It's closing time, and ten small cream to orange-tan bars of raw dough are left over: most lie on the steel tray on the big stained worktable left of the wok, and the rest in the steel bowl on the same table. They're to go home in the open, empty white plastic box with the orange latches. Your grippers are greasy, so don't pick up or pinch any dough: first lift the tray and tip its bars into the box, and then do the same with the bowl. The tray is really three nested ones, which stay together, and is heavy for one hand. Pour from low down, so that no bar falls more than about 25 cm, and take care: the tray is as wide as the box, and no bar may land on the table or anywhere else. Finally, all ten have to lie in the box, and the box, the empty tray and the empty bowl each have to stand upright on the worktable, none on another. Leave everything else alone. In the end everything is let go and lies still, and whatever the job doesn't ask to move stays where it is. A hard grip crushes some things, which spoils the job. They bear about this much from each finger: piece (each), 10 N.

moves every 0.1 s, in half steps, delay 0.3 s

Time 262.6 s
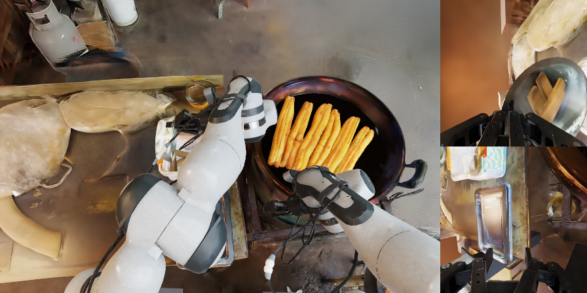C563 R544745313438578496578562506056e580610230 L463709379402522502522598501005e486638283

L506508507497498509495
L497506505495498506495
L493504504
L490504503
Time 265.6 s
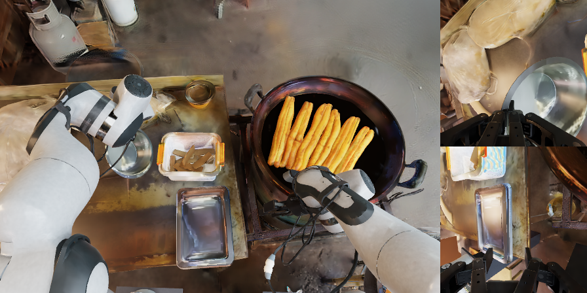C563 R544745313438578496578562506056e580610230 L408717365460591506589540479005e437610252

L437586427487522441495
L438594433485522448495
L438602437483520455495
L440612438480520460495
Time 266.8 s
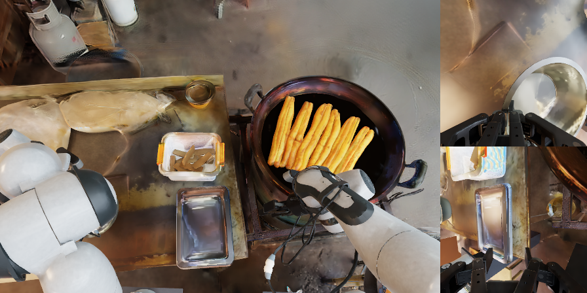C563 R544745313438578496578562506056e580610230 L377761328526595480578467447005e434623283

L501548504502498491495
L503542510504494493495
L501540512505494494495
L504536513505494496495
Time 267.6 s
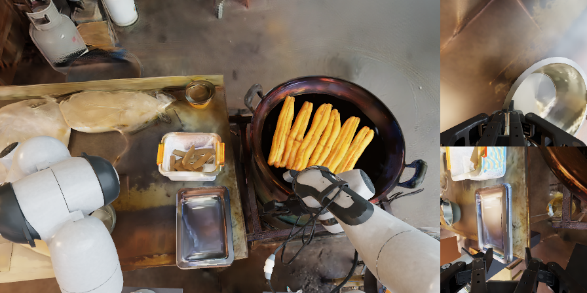C563 R544745313438578496578562506056e580610230 L373775324529593475574462445005e430632294

L508504519505494496495
L507504517505492496495
L509506516505492496495
L508504512503494497495
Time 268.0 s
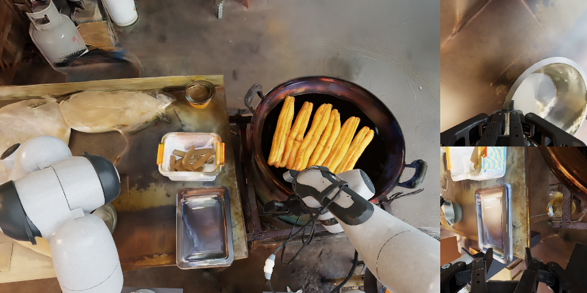C563 R544745313438578496578562506056e580610230 L373777324528593475575462445005e430633295

L505504509
L504502505
L503502503
hold
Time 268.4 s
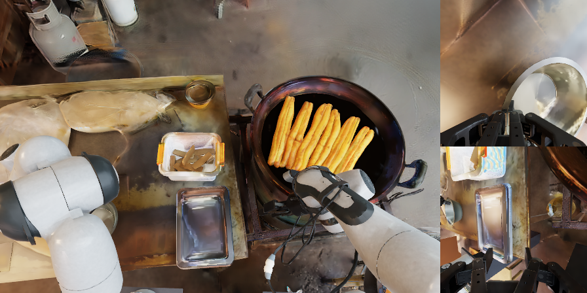C563 R544745313438578496578562506056e580610230 L374777325530593478575463446005e429633295

hold
hold
L502500499500500500540
L502500499500500500540
L502500499500500500540
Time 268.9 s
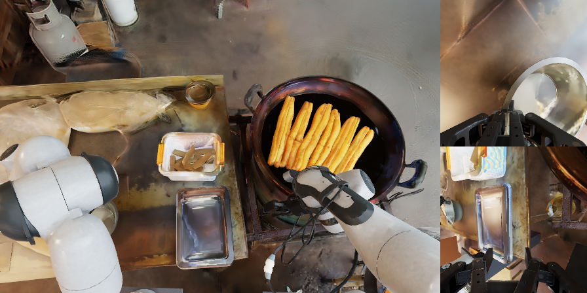C563 R544745313438578496578562506056e580610230 L374777326531593478576463446005e429633295

L499500498500500500538
L499500498498500501525
L499500498500500500512
hold
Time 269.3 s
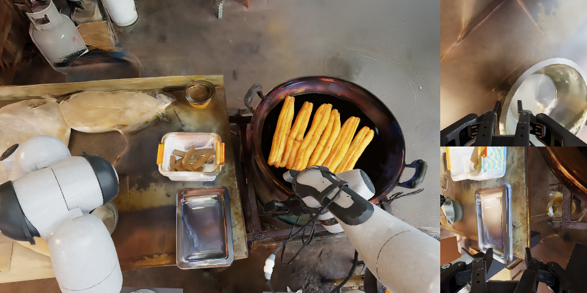C563 R544745313438578496578562506056e580610230 L374777326531593479576463446043e429633295

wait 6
L494482502
L491464505
L486434508
L484408509
L483380507
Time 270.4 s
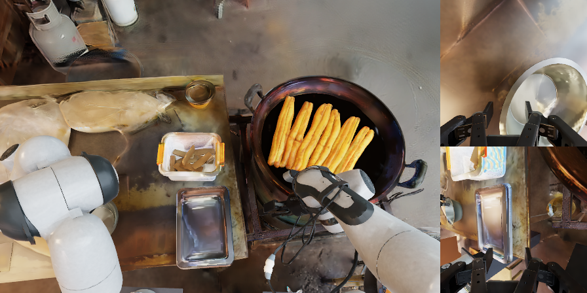C563 R544745313438578496578562506056e580610230 L374777327530593479576463446055e429633294

L488362508
L492362507
L495368506
L498388501
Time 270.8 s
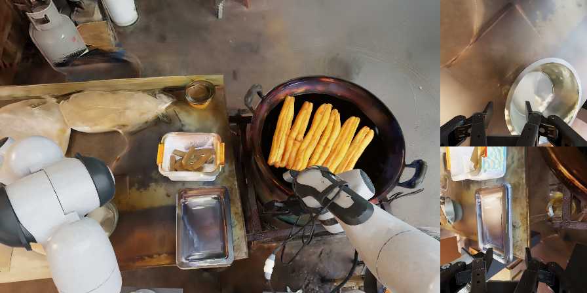C563 R544745313438578496578562506056e580610230 L370765329531593479575463446055e428629290

L499406498
L501426496494500502500
L503440495494500502500
L504458493493502504500
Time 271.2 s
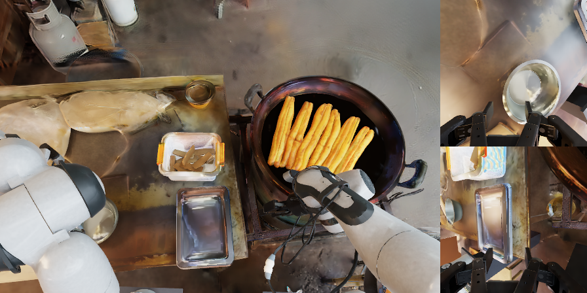C563 R544745313438578496578562506056e580610230 L368748331532593481575463446055e428623282

L504472493495502504500
L505480490495502504500
L507484489495500504500
L507484489495500504500
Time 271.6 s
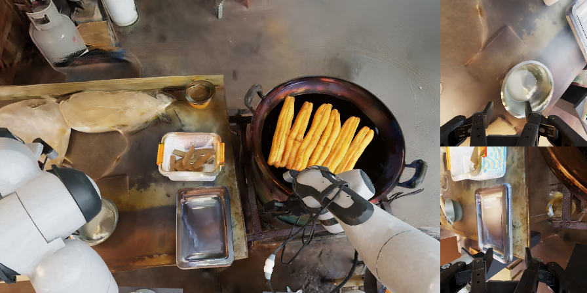C563 R544745313438578496578562506056e580610230 L367743332532593481575463446055e428621280

L507484489495500504500
L508486491
L507490494
L505496494
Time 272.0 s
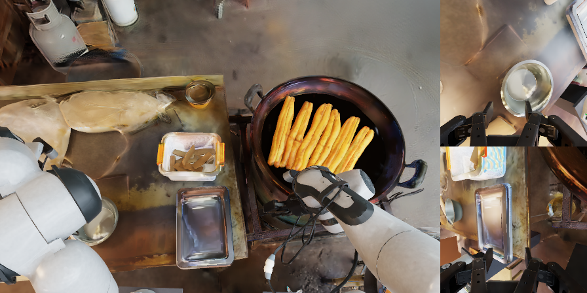C563 R544745313438578496578562506056e580610230 L367742331531593479576463446055e428621279

L503502495
L503504495
L501504498
hold
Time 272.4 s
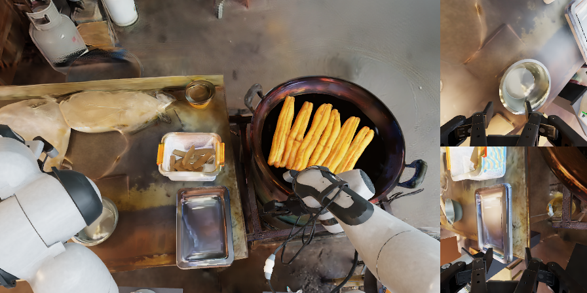C563 R544745313438578496578562506056e580610230 L368740331530593478576463447055e429620278

hold
L497502503
L497502503
L497502503
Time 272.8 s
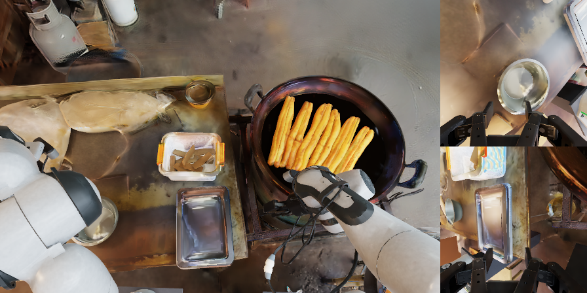C563 R544745313438578496578562506056e580610230 L368741330531593478576462447055e429620278

L497502503
L497502503
hold
hold
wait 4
